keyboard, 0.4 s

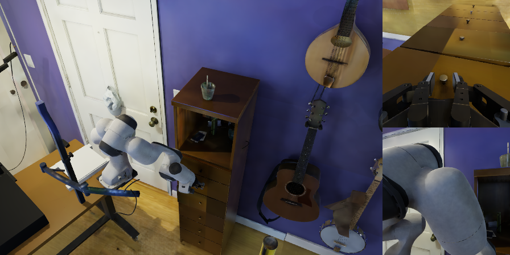R 41 1435 1134, 41 86 31, -87 27 41, 30. Camera 858, 0 64 77, 100 1 0

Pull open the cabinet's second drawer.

> d6 f13 w5 x30
